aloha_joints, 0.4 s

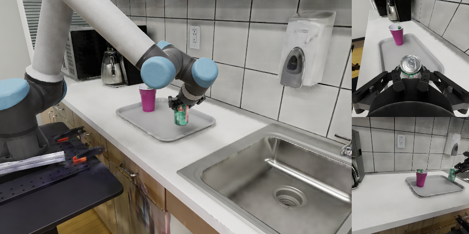R joints -231 -66 108 -103 -47 -129, 528 -174 115, 31 70 -65, 92 -40 0, 54. Camera -69 -855 467, 59 70 -40, 77 -64 0
[-4.032, -1.154, 1.879, -1.801, -0.826, -2.243, 0.63]

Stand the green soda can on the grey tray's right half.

[-3.941, -1.114, 1.919, -1.954, -0.782, -2.135, 0.16]
